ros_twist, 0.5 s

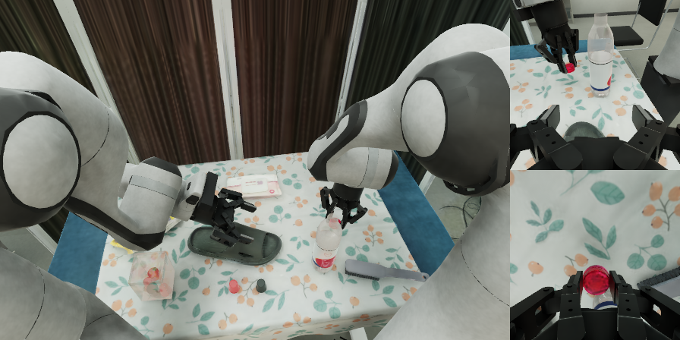R 378 -214 78, -16 14 -98, -66 -75 0, 31. L 319 24 165, -8 -87 -49, -99 10 -1, 85. Camera -125 8 821, 69 0 -72, -3 -100 -3

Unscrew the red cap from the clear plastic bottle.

right_twist: {linear: {x: -0.010, y: 0.010, z: -0.063}, angular: {x: 0.00, y: 0.00, z: 0.00}}
right_gripper: {position: 0.000}
left_twist: {linear: {x: 0.048, y: 0.205, z: 0.074}, angular: {x: 0.13, y: -0.01, z: -0.01}}
left_gripper: {position: 0.085}
